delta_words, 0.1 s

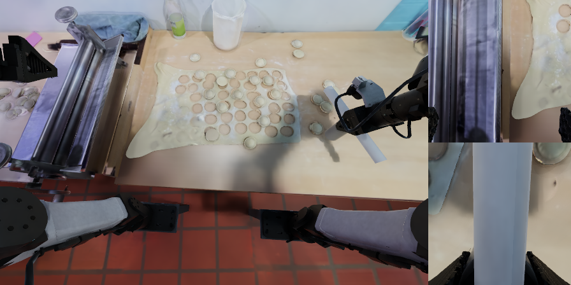R 375 447 212, -7 98 20, 96 1 29, 43. L -363 242 237, 4 88 47, 100 -2 -5, 94. Camera 553, -2 94 34, 100 3 0

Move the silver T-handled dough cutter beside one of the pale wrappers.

R right 29 up 3 away 1 tipaway 3 ccw 6 tipleft 3 close 43 L right 0 tipaway 0
